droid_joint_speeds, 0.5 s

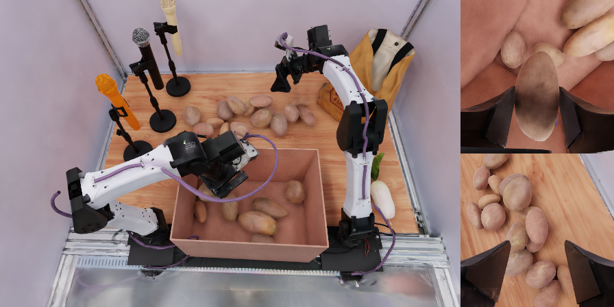R joints 11 130 124 -46 -48 -36, 513 -94 183, 27 80 -54, 92 -38 -10, 80. L joints -66 73 73 -70 -4 -11, 106 92 195, 21 -27 -94, -81 -59 -1, 60. Camera -200 15 947, 48 6 -88, 3 -100 -5

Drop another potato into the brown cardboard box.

[0.13, 0.04, -0.50, 0.66, 0.10, 0.14, 0.13, 0.00, 0.00, -0.01, 0.00, 0.00, 0.00, 0.07]
